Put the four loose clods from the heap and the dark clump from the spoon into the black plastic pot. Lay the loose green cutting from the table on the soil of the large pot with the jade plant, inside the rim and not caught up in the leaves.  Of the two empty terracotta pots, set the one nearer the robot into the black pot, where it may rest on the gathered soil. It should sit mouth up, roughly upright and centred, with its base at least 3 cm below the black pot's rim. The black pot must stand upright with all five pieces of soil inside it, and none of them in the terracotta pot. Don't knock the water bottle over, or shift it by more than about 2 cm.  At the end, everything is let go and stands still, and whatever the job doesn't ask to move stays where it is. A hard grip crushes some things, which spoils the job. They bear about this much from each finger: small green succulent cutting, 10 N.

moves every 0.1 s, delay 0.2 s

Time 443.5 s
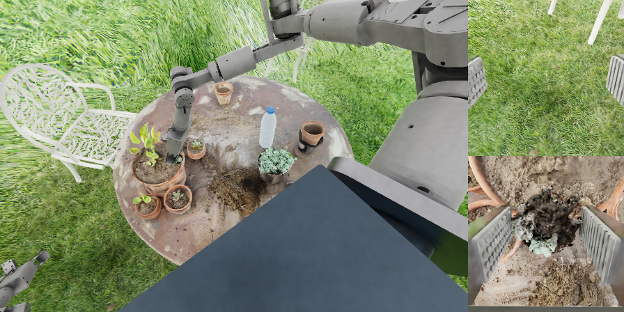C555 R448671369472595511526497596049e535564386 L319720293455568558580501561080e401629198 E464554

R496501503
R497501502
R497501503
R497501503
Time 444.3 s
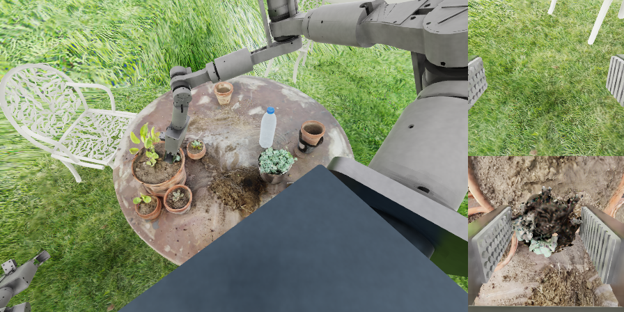C555 R446673372472595511526497597049e534566385 L319720293455568558580501561080e401629198 E464554

R497501503
R497501502
R497501502
R498500502
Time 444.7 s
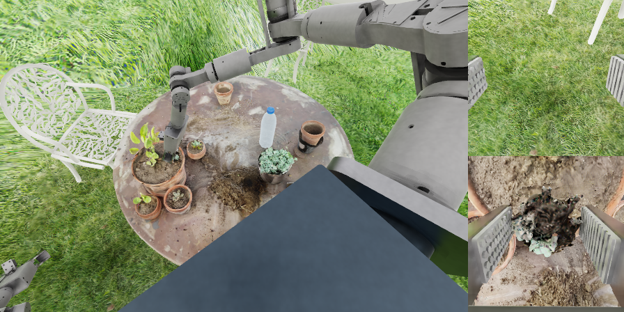C555 R445673373472595511526497597049e533566384 L319720293455568558580501561080e401629199 E464554

hold
hold
hold
hold
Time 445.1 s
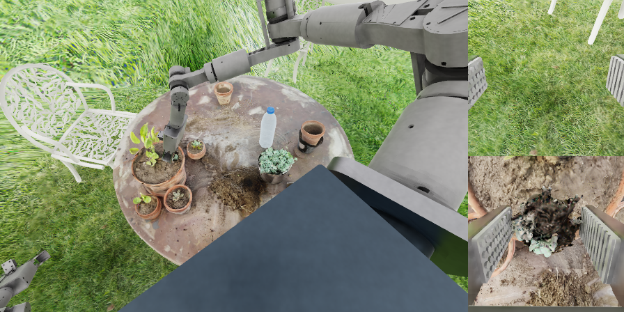C555 R444673374472595511526497597049e532567384 L319720293455568558580501561080e401629199 E464554

R497505502500499501500
R495510503
R496511503
R496508502
R496507502
R497507502
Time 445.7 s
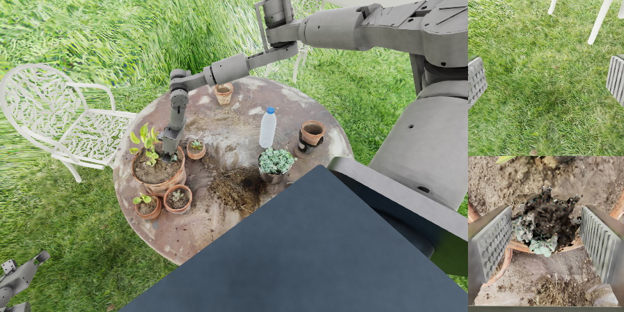C555 R442677375471595511525497597049e532569383 L319720293455568558580501561080e401629199 E464554

R497507502
R498507501
R498506501
R498506501
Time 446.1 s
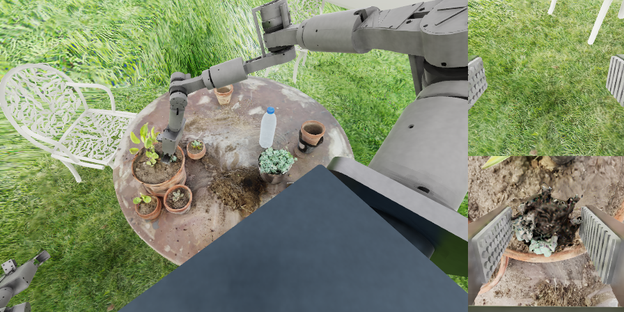C555 R441680376471595511525497597049e531571381 L319720293455568558580501561080e401629199 E464554

R498505501
R498504501
R498504501
R499504500
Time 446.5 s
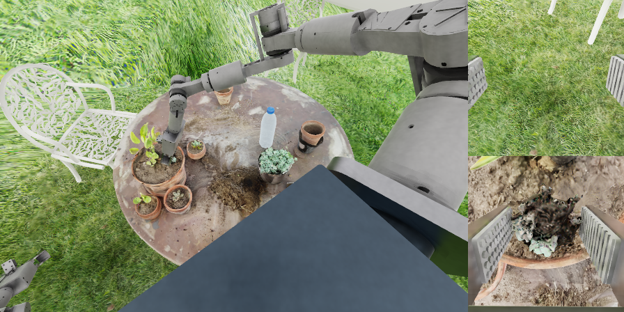C555 R440682377471595511525497597049e530572380 L319720293455568558580501561080e401629199 E464554

R499503501
R499503501
R499503500
R499504500
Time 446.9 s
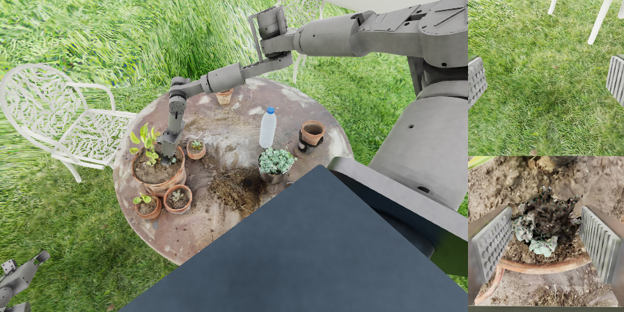C555 R440683377471595511525497597049e529573379 L319720293455568558580501561080e401629199 E464554

R499504500
R498503500
R498503500
R499504500
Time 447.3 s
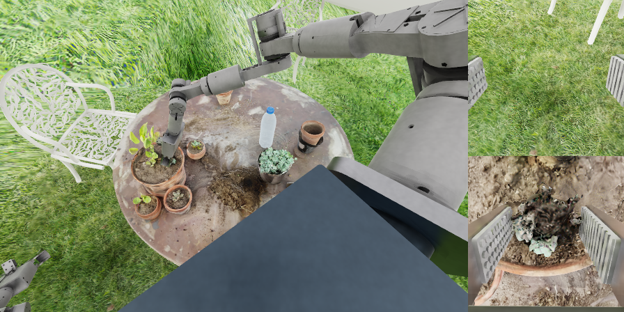C555 R439685377471595510525497597049e528574378 L319720293455568558580501561080e401629199 E464554

R499503501
R499501500501500500515
R499500500501500500515
R500500500500499500512
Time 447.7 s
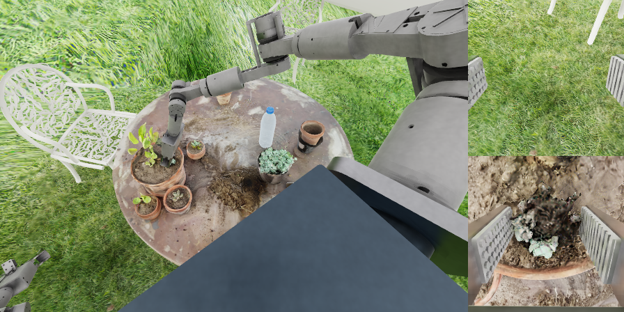C555 R439686377471595511525497597051e528575378 L319720293455568558580501561080e401629199 E464554

hold
hold
hold
hold
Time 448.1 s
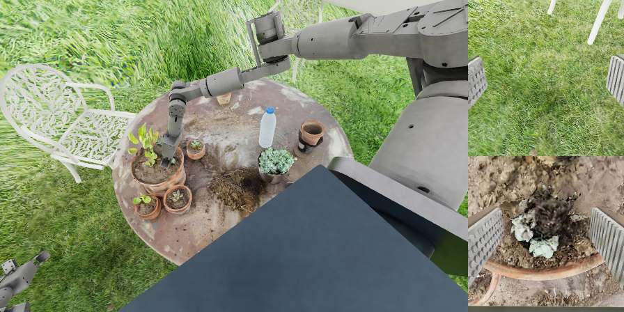C555 R439686377471595511524496597063e528575378 L319720293455568558580501561080e401629199 E464554

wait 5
R501494499
R503488498
R503486499
R503488500
R503488499
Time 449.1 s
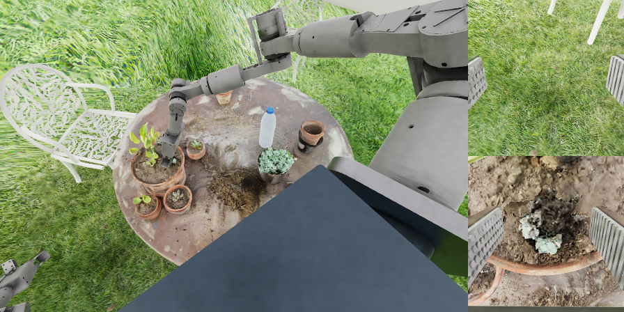C555 R439684376470595511524497597063e529573379 L319720293455568558580501561080e401629199 E464554

R504487499
R504487499
R504487499
R504486499
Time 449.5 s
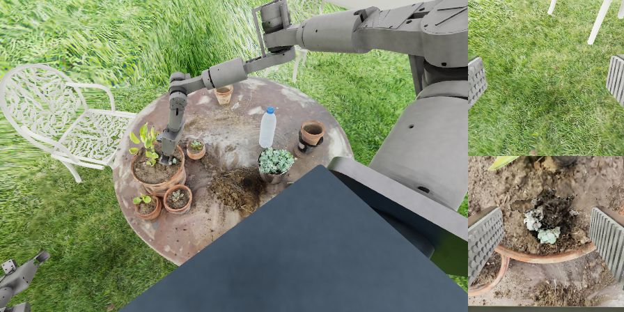C555 R441678376470595511524497597063e531570382 L319720293455568558580501561080e401629199 E464554

R504488500
R504488499
R504487498
R505487498
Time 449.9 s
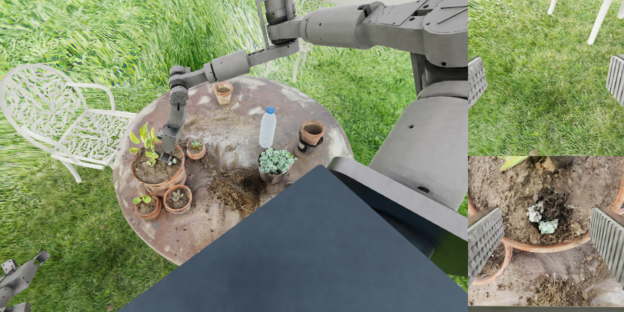C555 R443673375470595511524497597063e533567384 L319720293455568558580501561080e401629199 E464554

R505487498
R505487499
R504488499e506498503
R505488498e506498503
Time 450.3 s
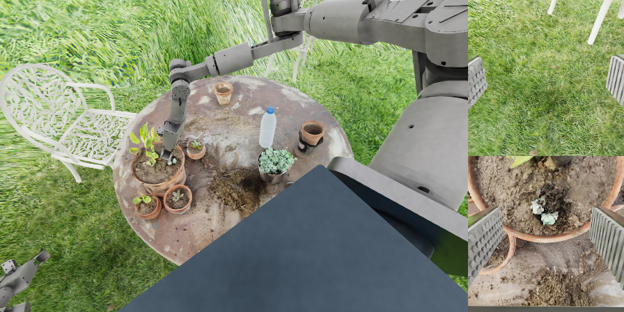C555 R445667374470595511524497597063e535563386 L319720293455568558580501561080e401629199 E464554

R505488497
R505487498
R505487497
R505487497
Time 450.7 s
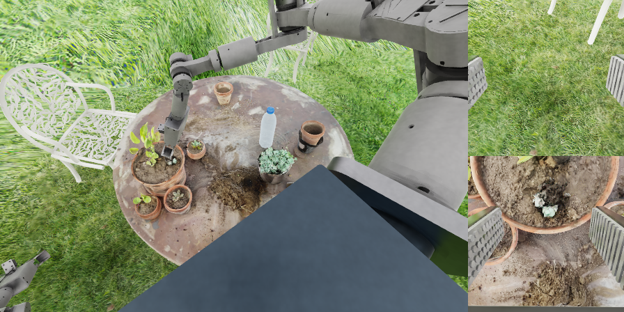C555 R447663373471595511524497597063e537561388 L319720293455568558580501561080e401629199 E464554

R504491499
R501496500
hold
hold
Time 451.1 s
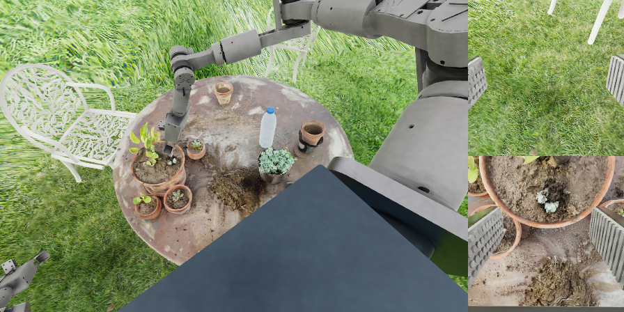C555 R448659372470595511524497597063e538558389 L319720293455568558580501561080e401629199 E464554

hold
hold
hold
hold
